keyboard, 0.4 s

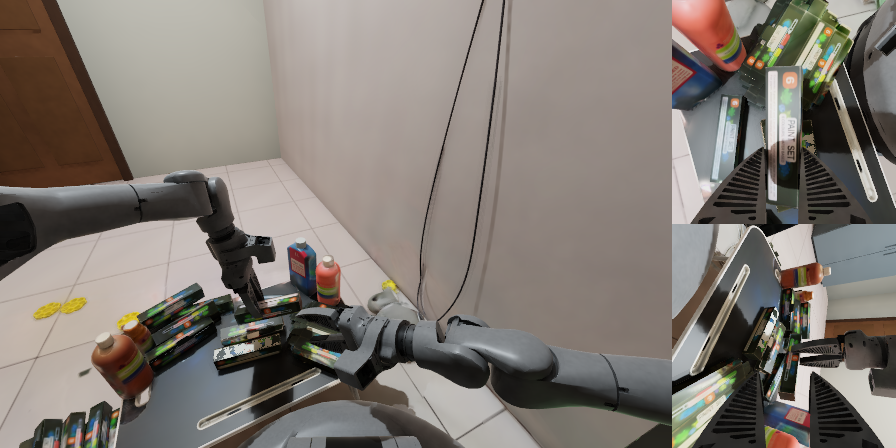R -63 530 393, -75 46 47, -38 -89 27, 64. L -211 580 497, 17 98 -1, 12 -3 -99, 43. Base. Camera 713, 0 54 84, 100 0 0

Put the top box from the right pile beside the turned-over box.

L> d24 r10 s64 k8 q16 l5 x3
